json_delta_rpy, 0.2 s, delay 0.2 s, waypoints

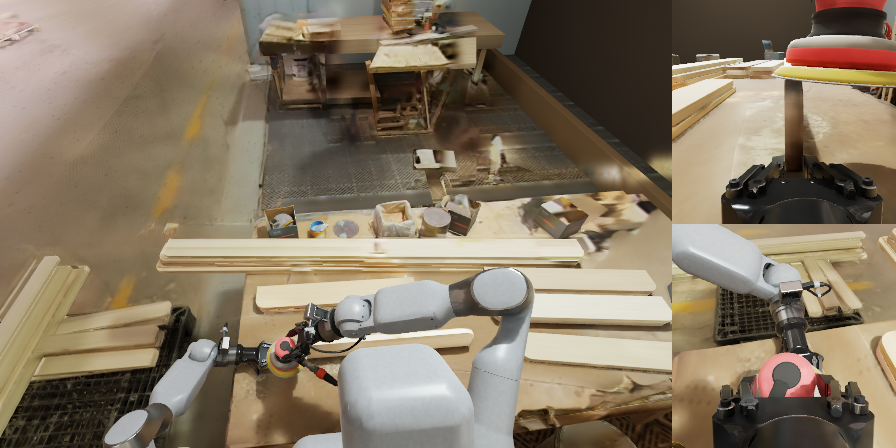R 382 185 174, 12 68 -73, 99 -17 1, 62. L 429 176 13, -1 -98 -21, -100 1 0, 19. Camera -99 48 1164, 70 -4 -71, -8 -100 -2

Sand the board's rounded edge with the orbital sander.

{"right": {"position": {"x": -39.7, "y": -26.2, "z": -1.7}, "rotation": {"roll": 6.0, "pitch": -0.6, "yaw": -0.2}, "grip": 0.25}, "left": {"position": {"x": 0.3, "y": 0.1, "z": 0.0}, "rotation": {"roll": -0.1, "pitch": 0.1, "yaw": 0.0}, "grip": 0.00}}
